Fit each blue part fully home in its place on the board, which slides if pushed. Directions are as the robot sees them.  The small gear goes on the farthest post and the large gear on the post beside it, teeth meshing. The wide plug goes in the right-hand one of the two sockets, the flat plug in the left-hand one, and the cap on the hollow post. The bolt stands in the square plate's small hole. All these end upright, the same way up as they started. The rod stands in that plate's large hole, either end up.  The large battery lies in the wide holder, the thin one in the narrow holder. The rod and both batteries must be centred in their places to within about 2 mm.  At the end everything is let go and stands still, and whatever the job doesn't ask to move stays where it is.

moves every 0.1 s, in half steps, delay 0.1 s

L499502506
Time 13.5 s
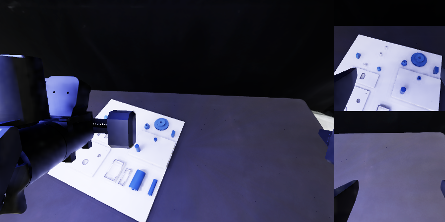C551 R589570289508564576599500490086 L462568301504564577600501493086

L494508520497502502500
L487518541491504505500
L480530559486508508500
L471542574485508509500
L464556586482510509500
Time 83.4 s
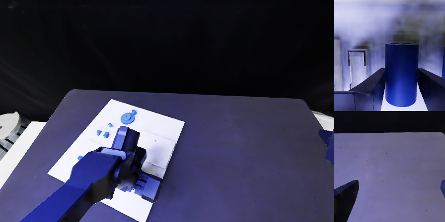C551 R589570289508564576599500490086 L471632281506599516593501463028

L500500500500500500472
L500488500
L499478498
L500482500
L500492500
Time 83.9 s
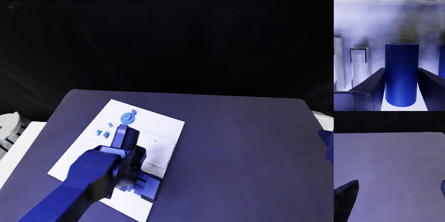C551 R589570289508564576599500490086 L471630281506599516593501463028

hold
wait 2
L488496507
L459488521
L424480533
L402474532498502501490
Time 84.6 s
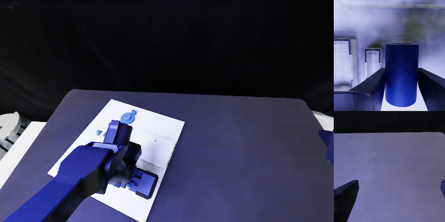C551 R589570289508564576599500490086 L464627285506599516593501464028

L405474526
L432482516
L473494505
L496500500
hold
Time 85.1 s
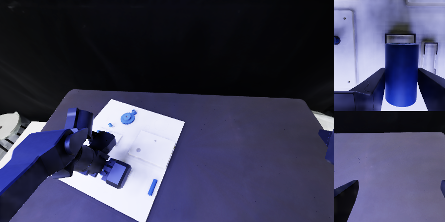C551 R589570289508564576599500490086 L450624288506599516593500462028

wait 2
L501506502
L504510507
L504512507
L504510507
L502506503
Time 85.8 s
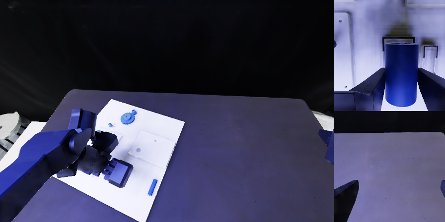C551 R589570289508564576599500490086 L451626289506599515593500462028

L499504503
L498504501
L500506500
L500510500
L500510500
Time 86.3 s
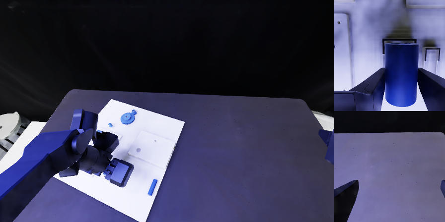C551 R589570289508564576599500490086 L451627290506599515593500462028

L500508500
L500508500
L501508502
L501510502
L499508503
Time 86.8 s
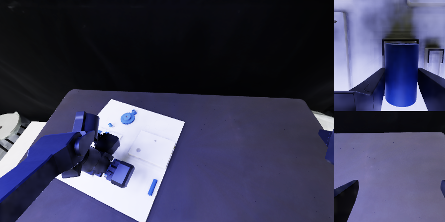C551 R589570289508564576599500490086 L451630290506599515593500462028

L498508501
L500506500
L500506500
hold
hold
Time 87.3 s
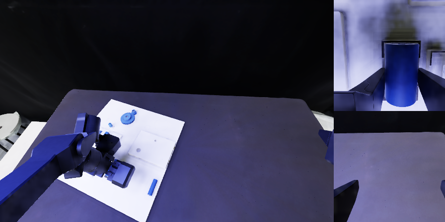C551 R589570289508564576599500490086 L451631290506599515593500462028

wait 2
L500500500499500503514
L500498500499500503510
L500498500500500500510
hold
L500486500
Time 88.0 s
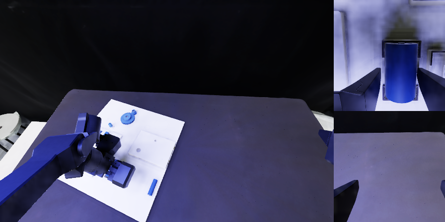C551 R589570289508564576599500490086 L451631290506599515593500463037

L500474500
L500476500
L500476500500500500490
L500472500500500500490
L500474500
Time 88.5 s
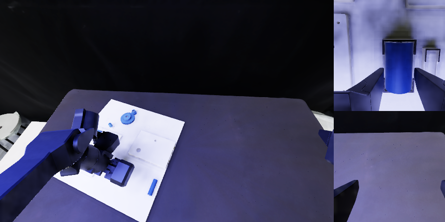C551 R589570289508564576599500490086 L451625290506599515593500463022

L500488500501500502505
hold
hold
hold
hold
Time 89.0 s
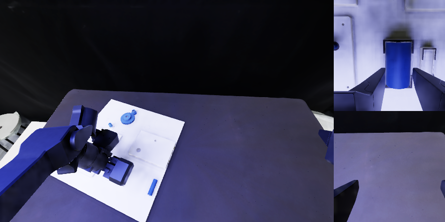C551 R589570289508564576599500490086 L451624290505599515593501462028

L517502497
L560508487
L608516469499500498500
L634522450
L630524436501500497500
L607520437
